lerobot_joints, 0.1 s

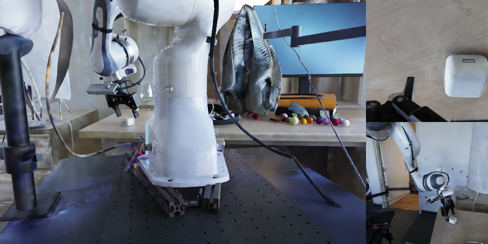R joints 25 37 -12 -115 -31 157 83, 621 124 34, 23 -24 -94, 65 76 -4, 88. Camera -657 99 260, 97 -15 -20, -16 -99 -2
{"j1.pos": 25.2, "j2.pos": 37.2, "j3.pos": -11.9, "j4.pos": -114.6, "j5.pos": -30.8, "j6.pos": 157.4, "j7.pos": 83.1, "grip.pos": 100}

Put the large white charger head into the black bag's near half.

{"j1.pos": 24.5, "j2.pos": 40.4, "j3.pos": -11.8, "j4.pos": -112.3, "j5.pos": -30.6, "j6.pos": 160.2, "j7.pos": 83.6, "grip.pos": 95}
